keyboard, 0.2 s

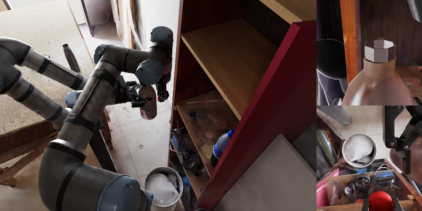R 8 733 601, 0 100 0, -26 0 97, 31. L -48 789 675, 90 26 34, 35 0 -94, 81. Camera 1194, 0 80 60, 100 0 0

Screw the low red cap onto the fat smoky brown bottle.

R> a15 r16 w15 q2 x30 L> x40
